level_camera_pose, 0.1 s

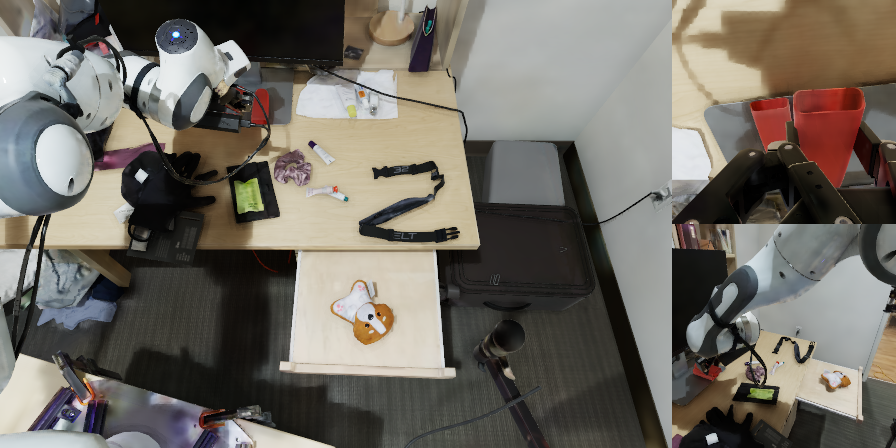R -251 822 727, 3 93 36, -99 -2 13, 43. Camera 928, 0 89 45, 100 0 0
R437705432503593536401498513043

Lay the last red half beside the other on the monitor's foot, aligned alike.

R432710441501592539400499503004
